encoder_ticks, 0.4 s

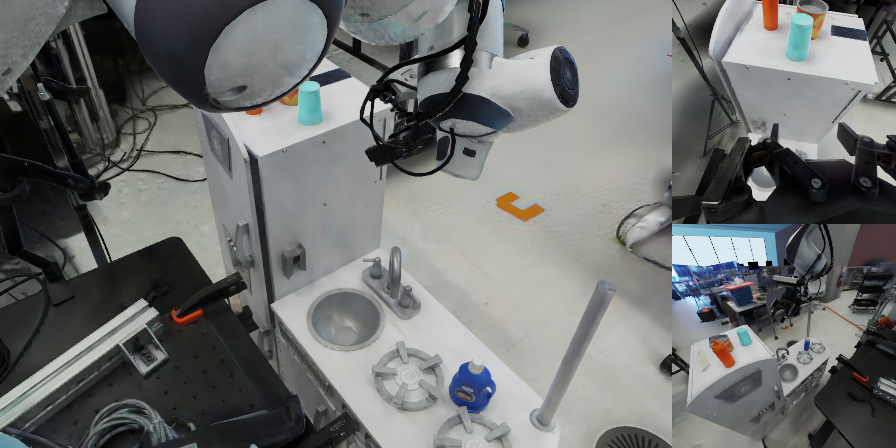R joints -13 52 23 -86 38 124 53, 665 224 413, -11 75 -65, 98 20 7, 73. Camera 190 -365 924, 40 62 -67, 84 -54 0
1903,2644,2304,1064,2484,3457,2651,73

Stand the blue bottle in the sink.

1915,2629,2248,1063,2406,3451,2651,74
